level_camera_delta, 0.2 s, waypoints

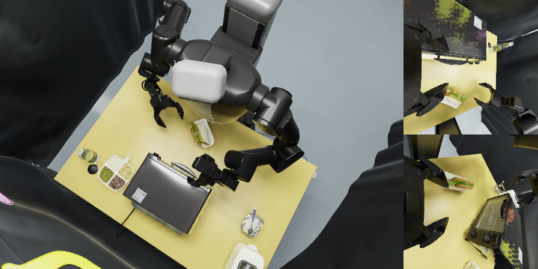R -141 1338 405, 41 66 -62, -90 21 -37, 92. L -41 1218 165, -56 77 32, 51 0 86, 92. Camera 1455, 0 97 25, 100 0 0

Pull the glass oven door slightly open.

R566489522501501486500 L500500500500500500500
